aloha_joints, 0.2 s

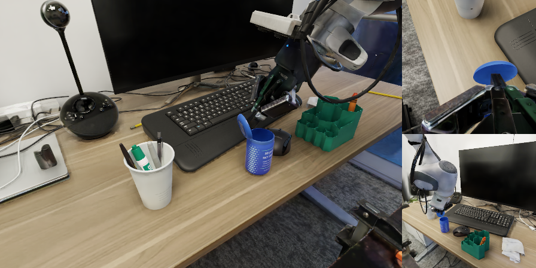R joints 1 28 10 -124 65 152 57, 570 174 128, 16 55 -82, 96 -28 -1, 0. Camera 252 455 368, 75 -39 -54, -48 -87 -4
[0.013, 0.489, 0.175, -2.161, 1.131, 2.647, 0.998, 0.00]

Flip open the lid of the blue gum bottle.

[0.002, 0.464, 0.167, -2.178, 1.121, 2.630, 1.006, 0.00]
